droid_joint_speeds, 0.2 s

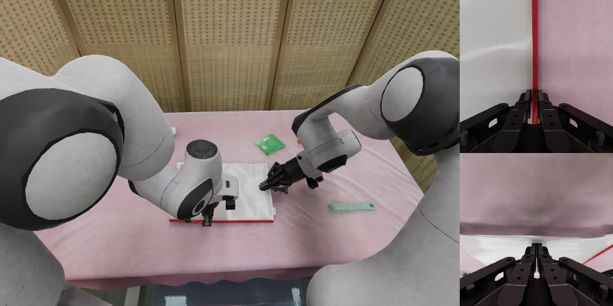R joints -25 26 21 -135 57 135 -14, 450 -139 30, -5 72 -69, -100 -7 0, 1. L joints -22 7 -9 -159 2 165 11, 327 51 35, 0 -1 -100, -100 -2 0, 8. Camera -56 7 795, 65 -2 -76, -1 -100 3

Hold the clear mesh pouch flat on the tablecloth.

[0.00, 0.00, 0.00, 0.00, 0.00, 0.00, 0.00, 1.00, -0.36, 0.28, -0.05, 0.45, 0.11, -0.18, -0.50, 0.99]
